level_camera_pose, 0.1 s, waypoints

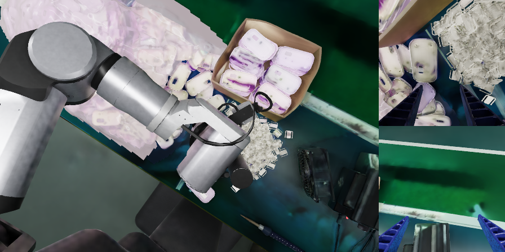R 371 510 -115, 30 57 76, 94 -2 -35, 103. L -85 700 19, -11 97 22, 42 25 -87, 58. Camera 754, -19 98 1, 98 19 0
R593628221530557576594498465103 L479675255489597522542525413058

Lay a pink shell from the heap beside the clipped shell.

L479676260488596525539527412059
